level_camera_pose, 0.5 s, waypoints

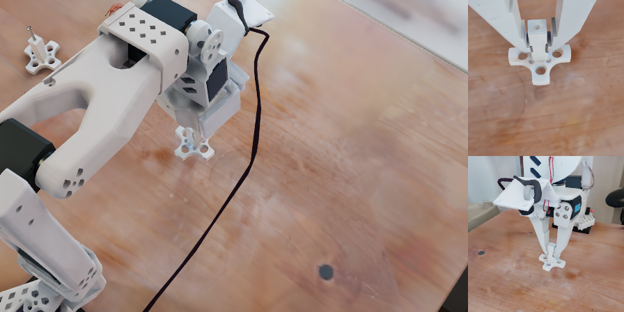R -40 491 281, 3 100 5, -70 -1 71, 9. Camera 553, 0 89 45, 100 0 0
R490623320503600505430499571009

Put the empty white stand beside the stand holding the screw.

R468624334501600505402500521000
